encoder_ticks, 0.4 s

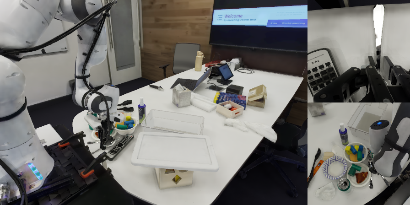R joints 11 46 6 -139 7 169 15, 325 130 14, -29 3 -96, 11 99 0, 20. Camera 0 -570 635, 65 62 -44, 69 -73 -1
2177,2577,2115,468,2122,3971,2216,20

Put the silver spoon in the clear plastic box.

2176,2568,2115,461,2123,3969,2216,0
